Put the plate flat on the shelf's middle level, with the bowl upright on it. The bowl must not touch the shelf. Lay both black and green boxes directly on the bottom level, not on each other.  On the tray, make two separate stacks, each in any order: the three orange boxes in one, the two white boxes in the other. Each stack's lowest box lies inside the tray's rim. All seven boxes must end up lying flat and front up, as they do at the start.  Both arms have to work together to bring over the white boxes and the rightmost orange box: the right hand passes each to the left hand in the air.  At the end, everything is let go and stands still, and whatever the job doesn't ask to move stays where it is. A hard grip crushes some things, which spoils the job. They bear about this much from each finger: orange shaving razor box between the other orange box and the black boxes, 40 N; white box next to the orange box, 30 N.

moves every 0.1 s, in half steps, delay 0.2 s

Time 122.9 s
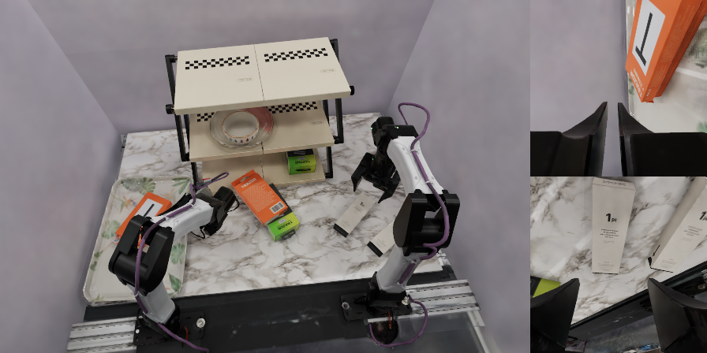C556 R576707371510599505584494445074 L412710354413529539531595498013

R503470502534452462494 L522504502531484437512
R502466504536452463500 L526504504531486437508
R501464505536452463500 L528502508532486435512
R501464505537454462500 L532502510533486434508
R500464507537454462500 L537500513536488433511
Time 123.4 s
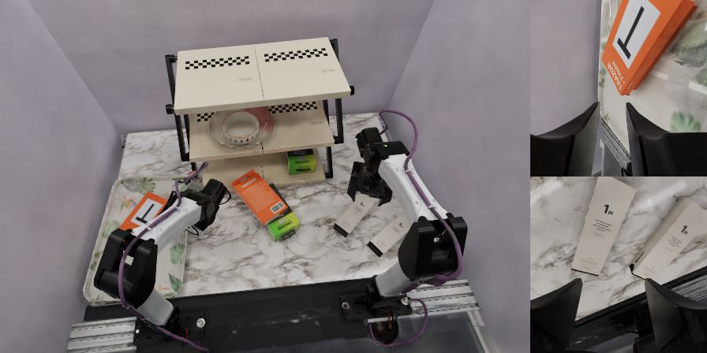C556 R573706365523595522594484470068 L412710351419548535555582516029

R500464507539454463500 L540498515536488433507
R498462511538456464494 L542498516536490433510
R496460511540456465494 L545498515534490432506
R489458514540456465494 L546498513534492432509
R486458515538456464500 L549498511531494433505
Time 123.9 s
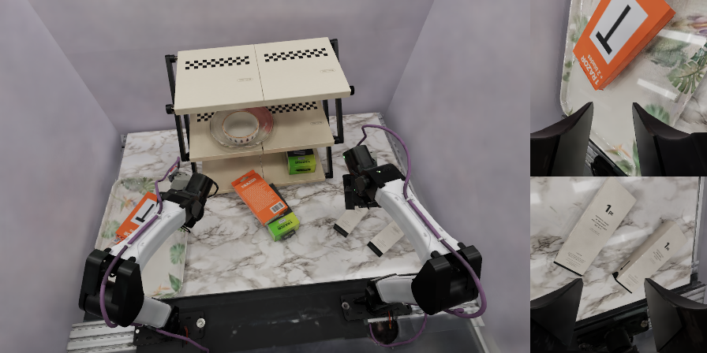C556 R571704361529586542595470495064 L414710351433564537574557534044

R480458518540456465500 L552498510531496433507
R476456521540458465500 L556496512531496433500
R469458524540458465500 L560492513530498431506
R464454525541460466500 L562488514531500430500
R457454528540460468500 L566484514531502430505
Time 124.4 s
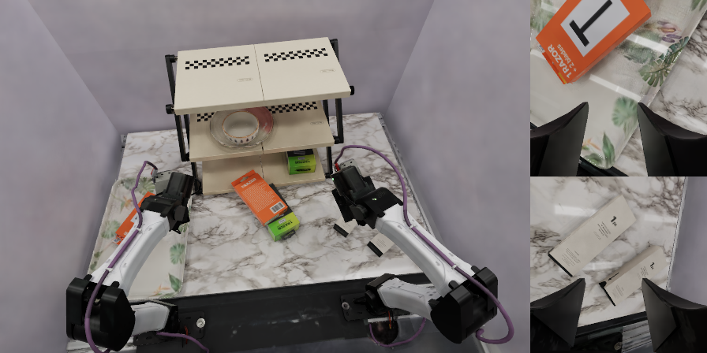C556 R566702358527573562586453518061 L418710350452576544584525547054

R455454529541462471500 L568480515532502431500
R449452530541462471495 L572476516532504431500
R444452531543462472495 L574470517532506431500
R435450533542462474500 L574466517532506431500
R430450535541462475500 L577462516533508429500
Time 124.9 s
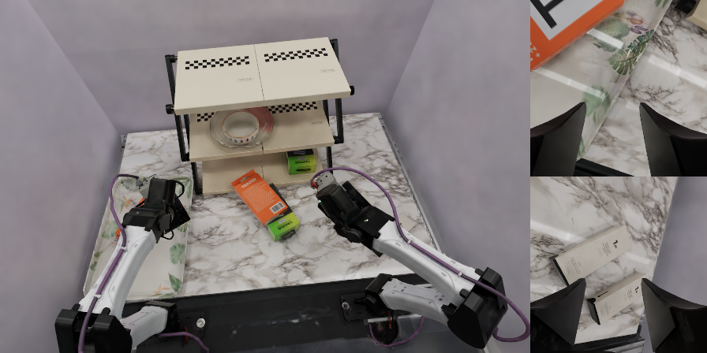C556 R557701359518560578568435534058 L423709349476582552584491553059

R423446538542462476500 L580458515535510430500
R418448539542462476500 L580454515535512430500
R411452540539462477500 L581448516537512431500
R406452539539460477500 L581444516537514431500
R404448540540460480500 L580442515537514431500
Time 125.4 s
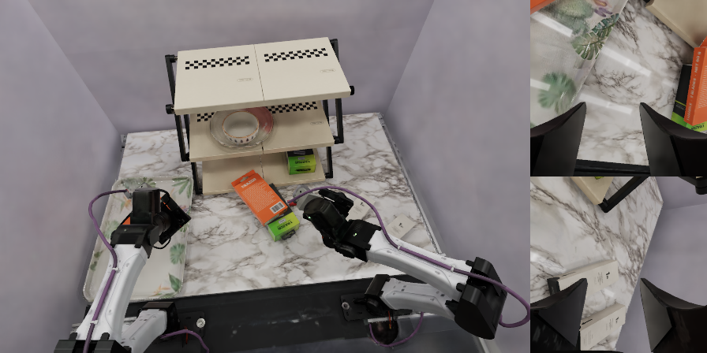C556 R546700362504547588546421540056 L430707348499579561575460553059

R403448537540458480500 L579438513539514432500
R396448533539456482500 L580434511539516432500
R390450527538454483500 L581430509538520434500
R387458505534456486500 L578428507537524438500
R389466487532458489500 L574428505535526442500
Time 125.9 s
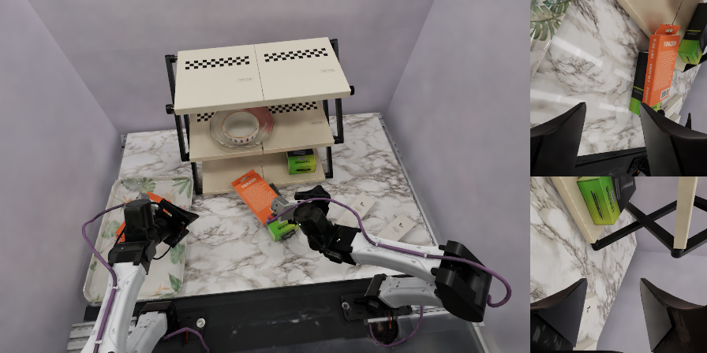C556 R529700367486534593516408536056 L439704347524565572553429547059

R402468476529464494500 L567430501533526450500
R417478464526472499500 L565430497532528454500
R427484454522480502500 L561430495532530459500
R430492442521484503500 L559434491532532459500
R451484457517492506500 L550438491529528468500
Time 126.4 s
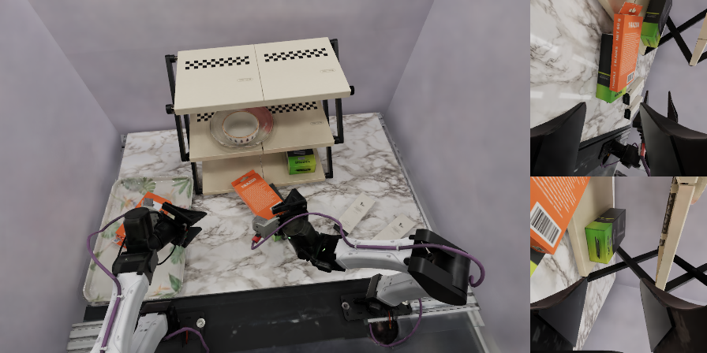C556 R512702363467528590495404527056 L447701347543549576532413537059

R461488456515498509500 L552438487530530469500
R468488453514502511500 L553436485530532469500
R461498437514500511500 L558438481531536467500
R470496449512502512500 L552442480528534473500
R473502456511504513500 L556442477528536473500
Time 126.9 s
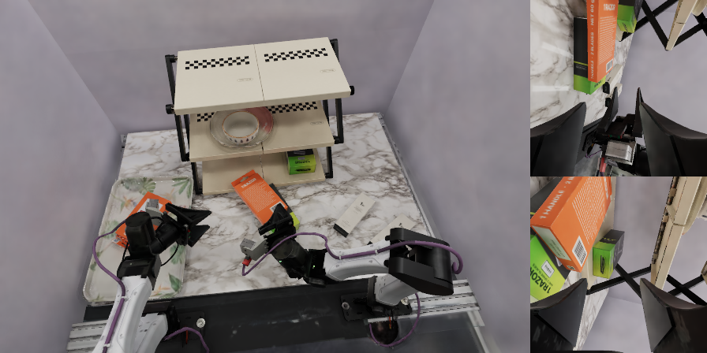C556 R501707352459525588487403521056 L452698347555535576519406529059

R472506457510506515500 L559442472529540468500
R467510454510504515500 L560444471529540468500
R469520470507502516500 L562444467530542466500
R476516493505506522500 L560436466534542467500
R484500507504508524500 L550436467533538473500
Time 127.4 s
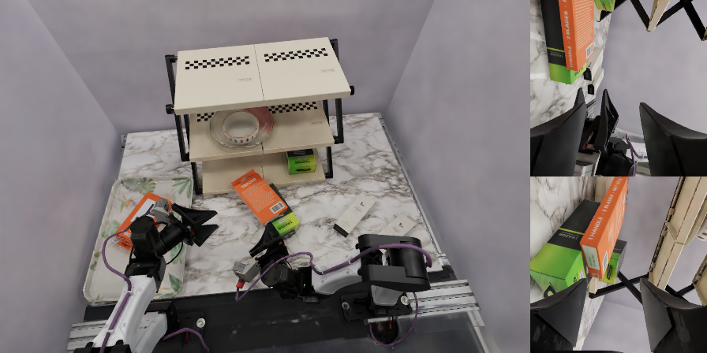C556 R495715342456524587480403517056 L458696346567521572506403523059

R486498515504508524500 L537440469529530483500
R489492519504506524500 L525442471528524491500
R488492521504506524500 L522452471525522497500
R491490518505506519500 L520462470520520498500
R489488514503504518500 L519468472518520497500
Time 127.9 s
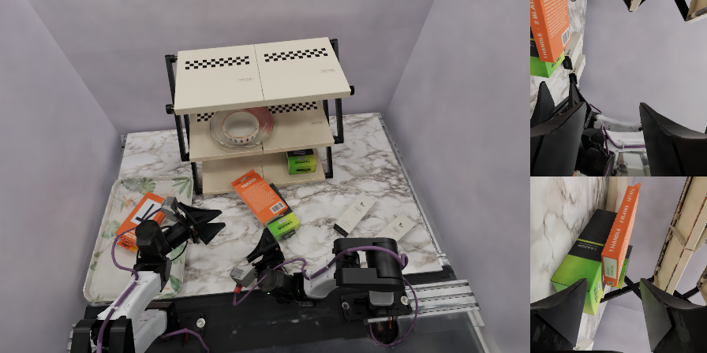C556 R493722342456523587482403516056 L463692346574508567495401516059

R488486512503502518500 L517472475517518499500
R489488514504502516500 L511478481514514499500
R488492516502502515500 L507490488507508500500
R488492516503500514500 L503496495
R487490513502500515500
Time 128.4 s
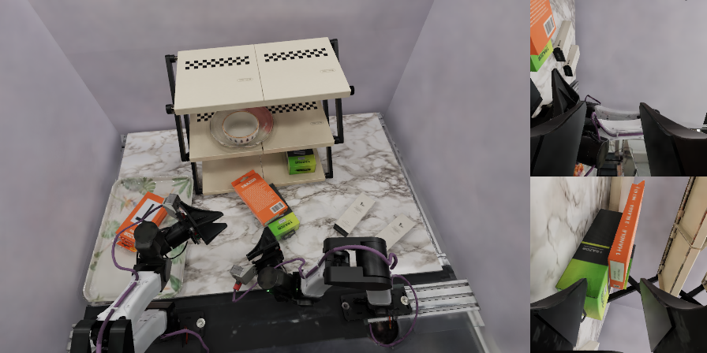C556 R493725344457522588484403516056 L465688343579502561495401509059

R487484511504500516500 L498504503
R489480507504500516500 L498504503
R490476505503502514500 L498504503
R491476506503502514500 L498504503
R491478506503502514500 L498504503
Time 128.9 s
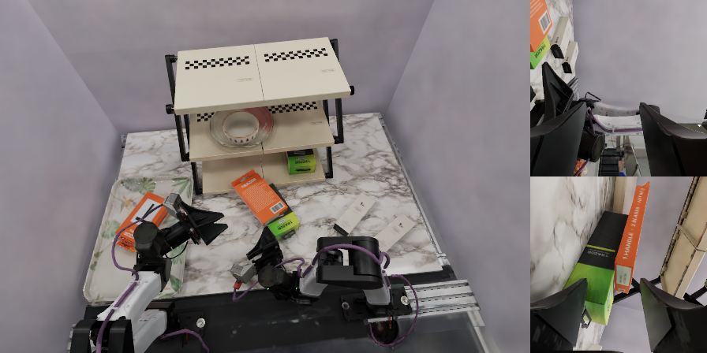C556 R493727345457522588484403516056 L465688342581500559495400507059

R491478506503502514500 L498504503
R492478505503502511500
R493482503502502508500
R495488501501500505500
R495488501
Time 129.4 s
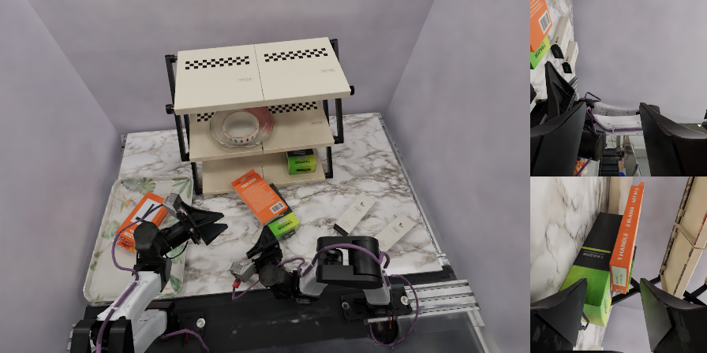C556 R492726346456520588488402516056 L465688342581500559495400507059

R495490501
R496492502
R497494501
hold
hold
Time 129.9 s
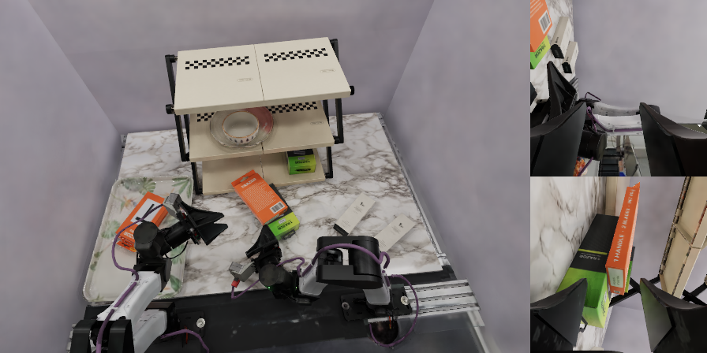C556 R492725346456518588490402515056 L465688342581500559495400507059

hold
R498498515503502502500
R496498530507502504500
R493500543509502505500
R490508543508500502500
R484514537
R480512533
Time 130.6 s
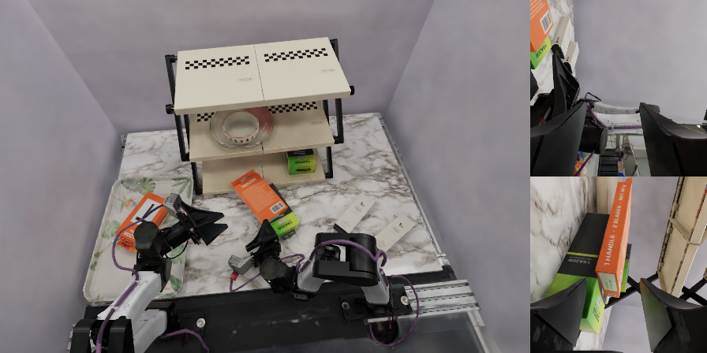C556 R492723351458514590493401513056 L465688342580501559495400508059

R480514533
R480518533
R482522534
R482524534
R488522523
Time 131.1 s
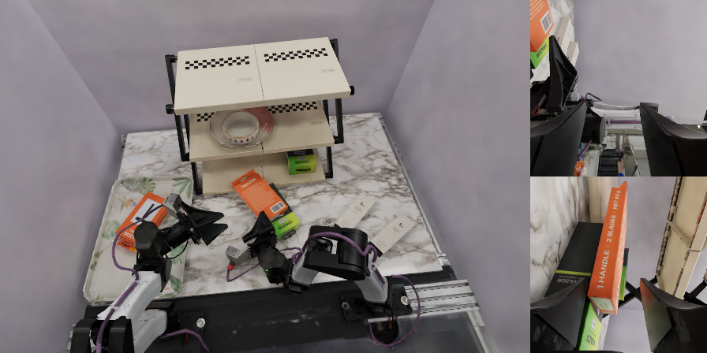C556 R488723358458512590495401511056 L465688342580501560495400508059

R496522511499498495500
R499522502499498495500
R500524500499498495500
R500522500499498495487
R500522500499498495487
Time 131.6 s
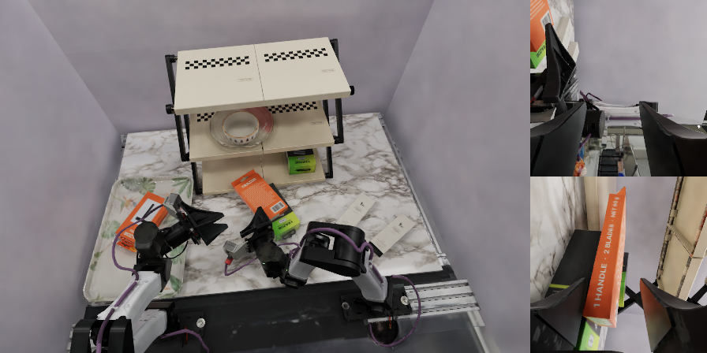C556 R487723361457511590496401510056 L465688342580501560495400508059

R500518500499498495479
R502510501499500497487
R502504501500500500460
R502500501500502500467
R503502499500502500476
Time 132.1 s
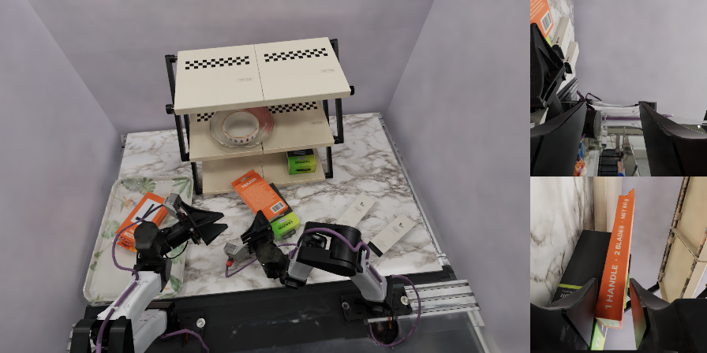C556 R487726361457513589493401511033 L465688342580501560495400508059

R505512499497502493479
R506496494497500493479
R508480491497500493479
R513462482
R517448473
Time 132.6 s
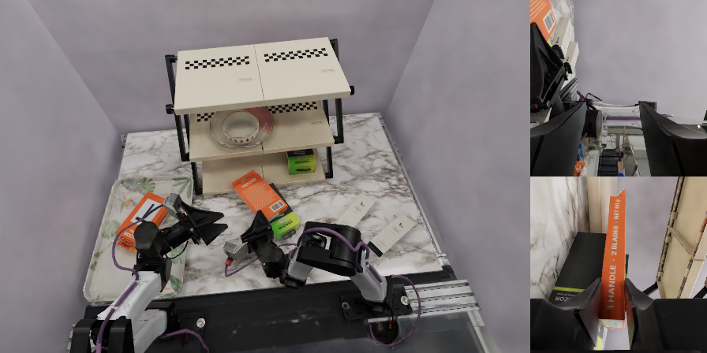C556 R486724361456511589495401509022 L465688342580501560495400508059

R526442457502500501490
R531442441505500503490
R531444430508498507490 L519514504
R532442428509498508490 L536528510
R532430440509500508490 L548538513
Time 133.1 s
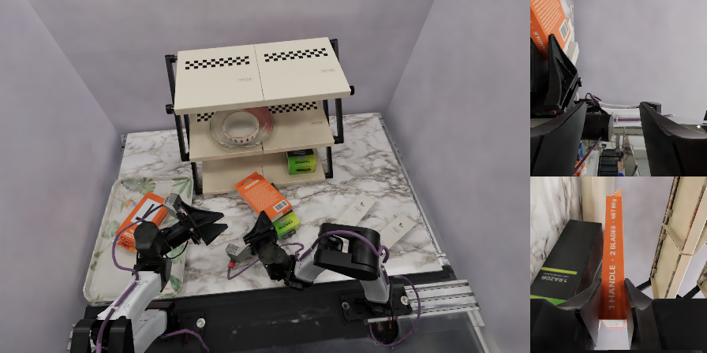C556 R490718357456514589490401510021 L465688342580501560495400508059

R529426452508502510490 L546530516506496501500
R523428462508502510490 L533510520514494499500
R518446474506502506490 L519490519519492500500
R515460479 L513488517520494498500
R513468482 L513486513517494499500
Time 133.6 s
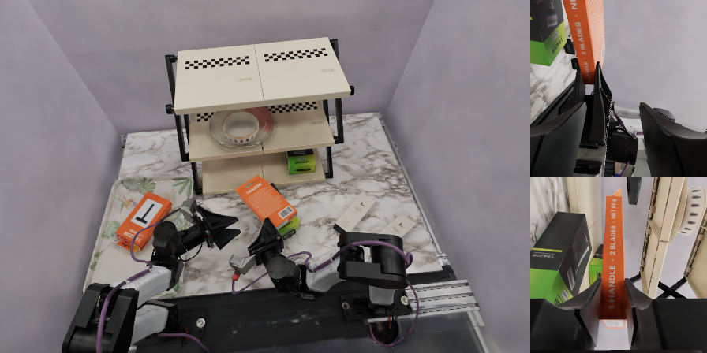C556 R493709347455509589494400507021 L474698343582507557497401517059

R512464484 L515492509517496499500
R510460483 L515492507514498499500
R508460484 L512490507514498499500
R506462483 L512490507514498499500
R506462483 L513490506514498499500
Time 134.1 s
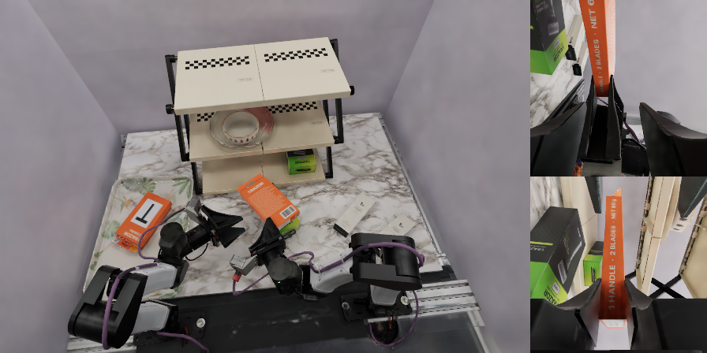C556 R494706346455509589492401506021 L477700345581506559496401515059

R502464485503500507490 L510488506514498499500
R503466488503500507490 L506484506513498498500
R502470489502500508490 L502482504514498499500
R500470488502500508490 L501482503513500498500
R499470490504500509490 L502482501513500498500
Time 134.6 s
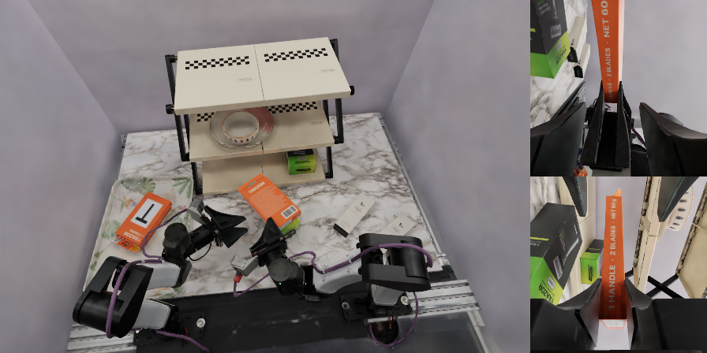C556 R495704345456510589490401506021 L479702345580505560496401514059

R499468490504500509490 L502484501512500500500
R498470492503498511490 L502486501510500499500
R499476495502500508490 L502490501507500500500
R498484499500500507490 L502492501
R497494501 L502496501
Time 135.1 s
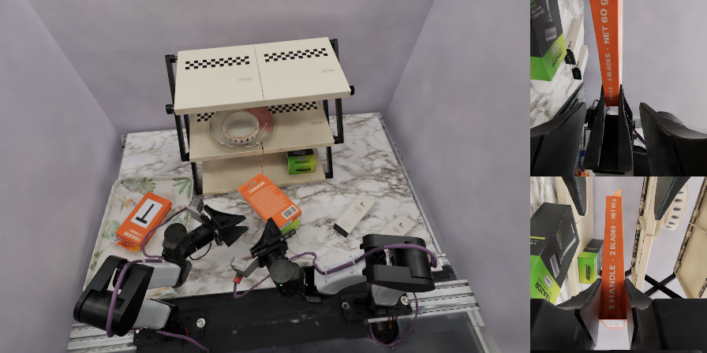C556 R495702344455509589492401505021 L479700346580503560496401510059

hold
hold
hold
hold
hold
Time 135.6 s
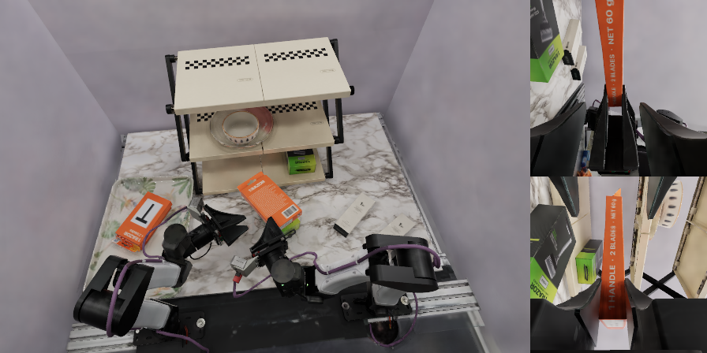C556 R495700344455507589494400505021 L479700345580501560496400508059

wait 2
L522500511
L541502520
L543502521
L539498528
L530492528507494497500
L529490529507494497500
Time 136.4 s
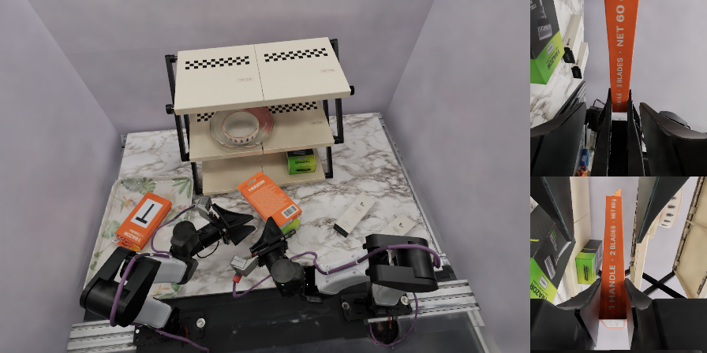C556 R495700344455507589494400505021 L485701346582504558497401511059

L528490524507496497500
L516488516507496497500
L510484518507496497500
L510486518507498497500
L515488518
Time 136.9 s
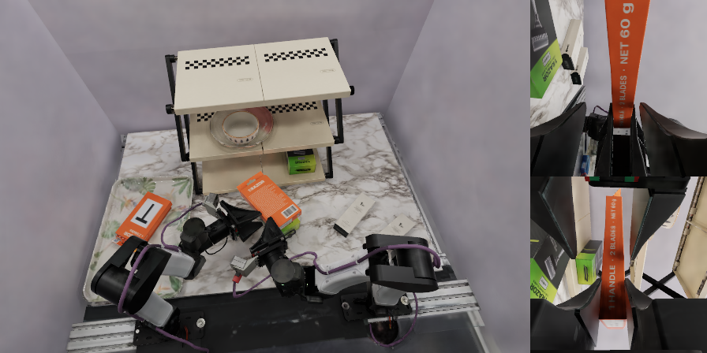C556 R495700344455507589494400505021 L490702350580503559497401510059

L517490518
L517492515
L513490513
L507490511
L502490508
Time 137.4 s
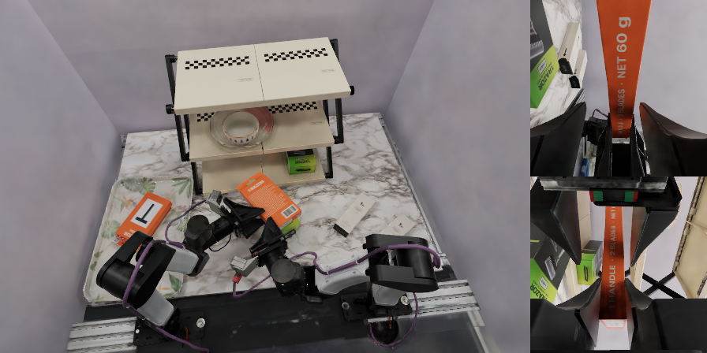C556 R495700344455507589494400505021 L492702352580502559496400509059

L501490505
L501490505
L501490505503498499488
L500492504503498499488
L501494503501500498476
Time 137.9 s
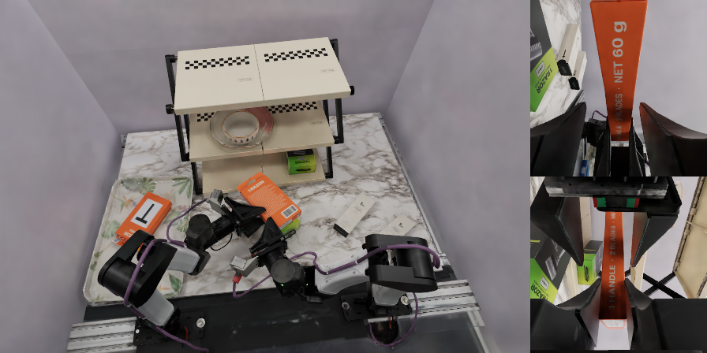C556 R495700344455507589494400505021 L493701353580502560496400509058

L500496500501500498484
L500496500501500498460
L500498500500500500466
L499504497497500501476
R501498498501500498482 L499506497497500501482
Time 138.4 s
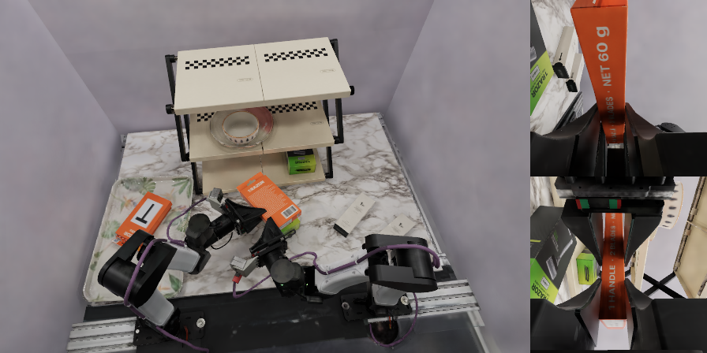C556 R495700344455508589494400505019 L493700354580500560495400507021

R500498500501500498482 L499506497497500501482
R500498500501500498482 L499506497497500501482
L499506497
L499506497
L499506497
L499506497
L499506497
L499506497
L499506497
L499506497
L499506497
L498506499
L501506498
R501500498501500498516 L501506498
R500500500501500498516 L501506498
R500500500501500498532 L500506500
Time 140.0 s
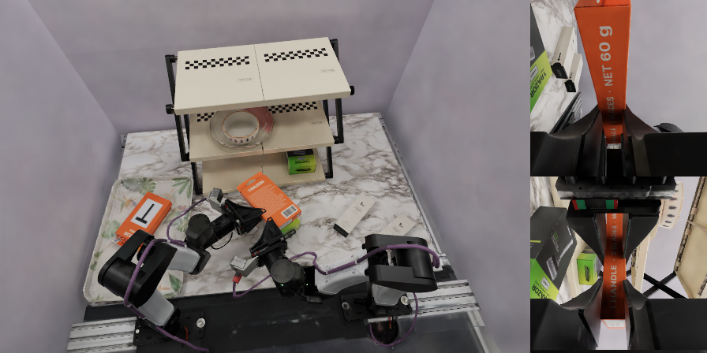C556 R495700344455508589494400506018 L493700354580500561494400507018

R503500499499500502519
R503502499500500504512 L501494503
R503504499 L501488503
R517502473 L501486503505502499490
R530500446 L501486503505502499490
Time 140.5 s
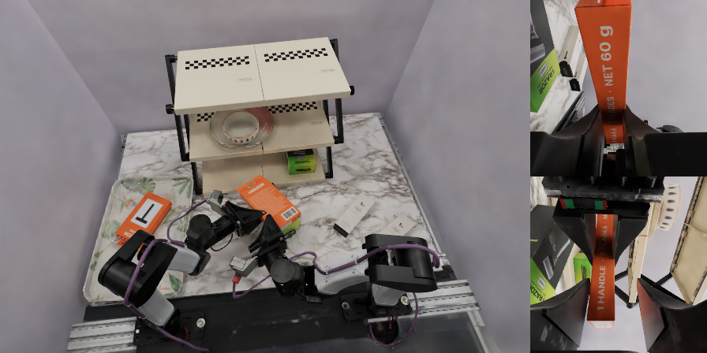C556 R494700344455507589492400504050 L493702353579503561496401510018

R532502442 L502486501505502499490
R552494440 L501486503
R570494449497506501500 L500488504
R575496454498508499500 L499490506
R587494476498510499500 L484482492
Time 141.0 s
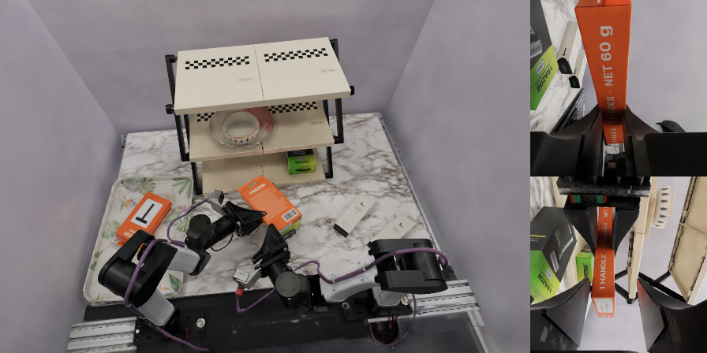C556 R496699336452506588494400504050 L494702352581502559496400509018

R598498501497512498500 L467478480
R610508515497512493500 L453468469
R586512512498510492500 L459474468
R573524518492518498506 L452492464498494511490
R562542526486528501506 L441512462494488525490
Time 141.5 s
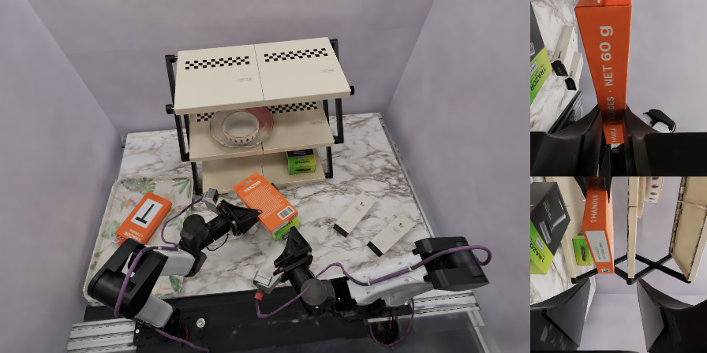C556 R512692332455504589502400506050 L489697351579499561495400506018

R562552533480536506509 L434532467493480538490
R564544537476542516505 L435542477494474545490
R561534534477544523508 L442568488490472552490
R562532533476544525506 L441594497482466557490
R566538533476546525508 L437594500482464557490
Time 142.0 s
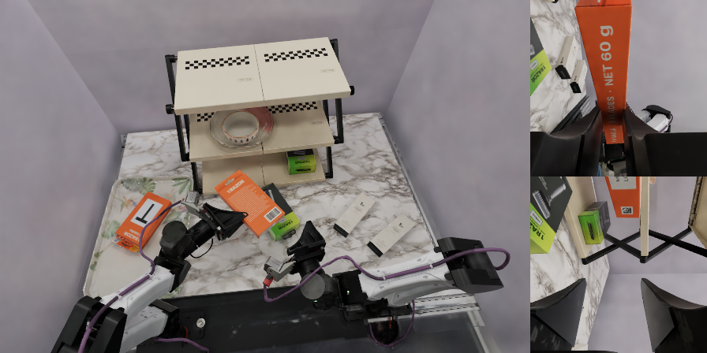C556 R521695336468510594512402515059 L480689345574502568506400497018

R569540532477546523505 L434582500486464557490
R569544530475546522506 L434566500489466557490
R568544527475544522500 L436554501491468558490
R566540526474542524505 L439540501493470559490
R565540523474542524500 L439530501493472559490
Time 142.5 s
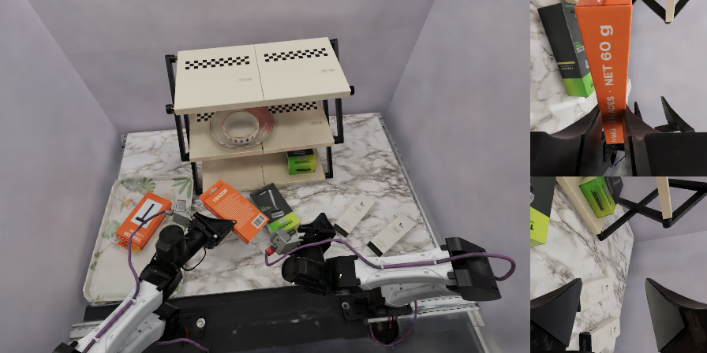C556 R529698343492520598537410522069 L469700345555525580536407505018

R564538522472542523500 L439526501492474560490
R559538522471540525500 L436522501489476561490
R558538521471540525500 L436518501488478563490
R557536518471540525500 L436514498486480562490
R553536516470540526500 L438512498485482563490
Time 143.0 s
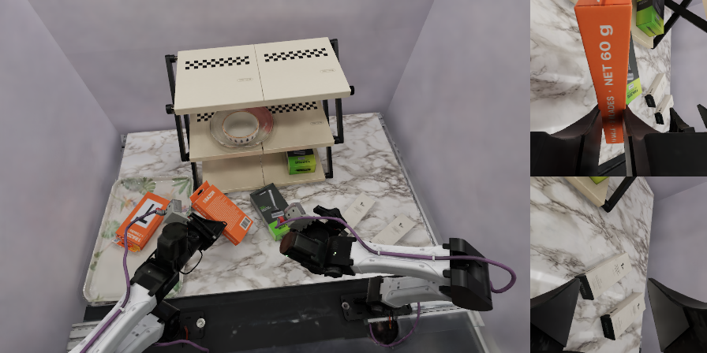C556 R539702350512535593560423521073 L461702345533541585563423512018

R552534515470538526500 L438512495482484564490
R552536515468538525500 L438508495482484564490
R550536514468538525500 L438504495481484563490
R547536512467538527500 L436502494482484564490
R545536511467538527500 L436500494481486566490
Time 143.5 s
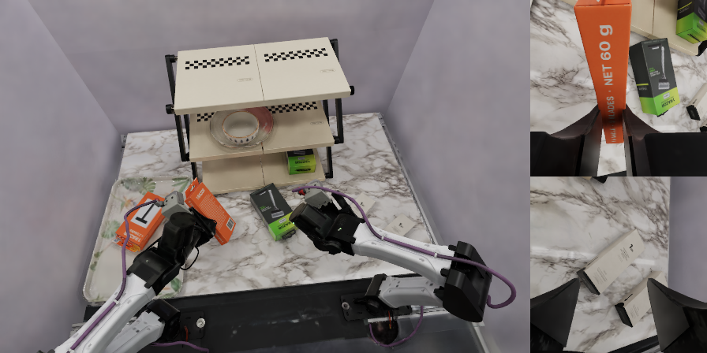C556 R549705357527551582579439512073 L454700345512554583583449521018

R544536508466538529500 L434500493481486566490
R543536507466538529500 L432498492481486566490
R541536506466536529500 L431498491481486566490
R539536505465536530500 L429496490481486566490
R537536504465536530500 L428496492480486565490
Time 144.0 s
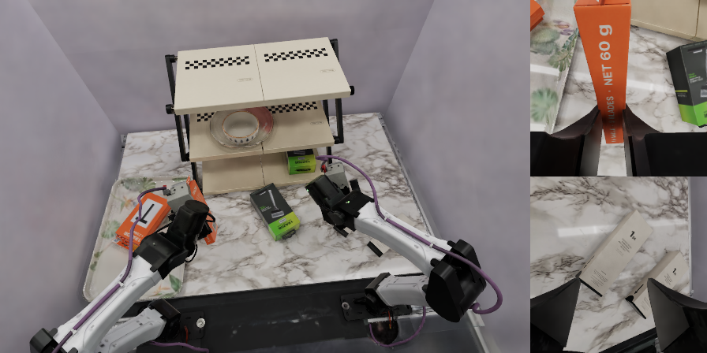C556 R557708363534568565590457497073 L447699346489562578594481528018

R534534502464538532500 L427494493479488566490
R532534501464538532500 L426494495479488566490
R530534497464538532500 L426494495478490568490
R530532497466538533500 L426494495476490567490
R527532493465538535500 L425494497476492567490
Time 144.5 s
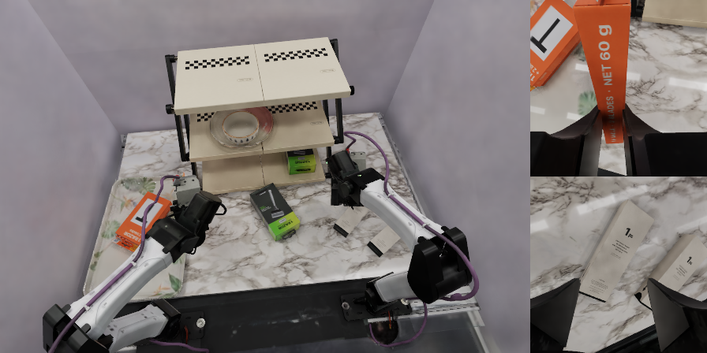C556 R565712369533582546594474479073 L439698347467563570594516531018

R526530492465540535500 L421492499476492567490
R523530493464540537500 L420490501473492568490
R521530492462540536500 L422490502473492568490
R521528489462540536500 L424488503471492567490
R519526488461540537500 L424490503471494567490
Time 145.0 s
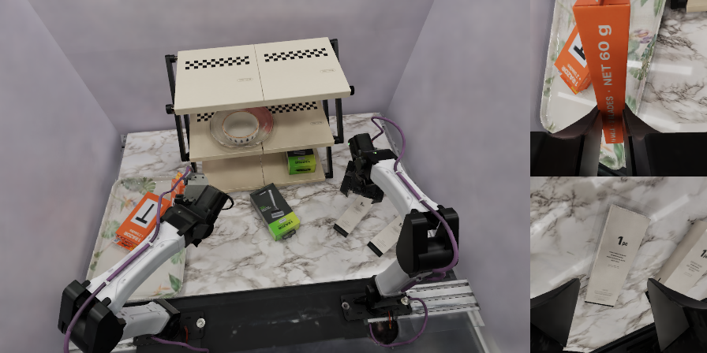C556 R573715375524593527590489458073 L431700349447559561584548526018

R518526485463540538500 L424488503470494566490
R515522483464538537500 L426486507470496566490
R511520481465536535500 L429488509470496566490
R499514474470526526500 L432486513470496566490
R491510469475516518500 L432488513470496566490
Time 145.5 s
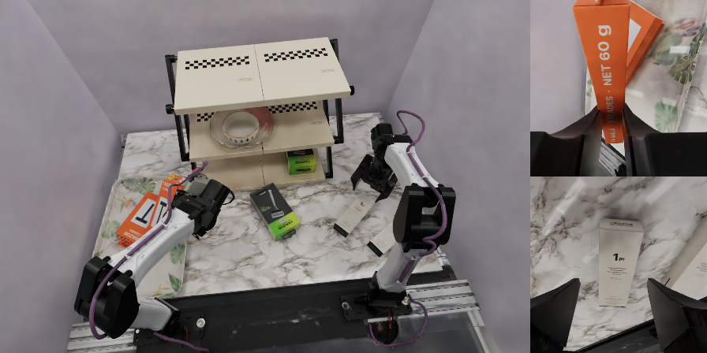C556 R580719380509599510579499438073 L420702352430551551565575514018

R485506463478508513500 L431488510469496567490
R486502466481504508500 L432488508469498567490
R488502469482504506500 L437514504471498564490
R490504470482504506500 L441536504472496558490
R491506472485504505500 L455552501482496545490
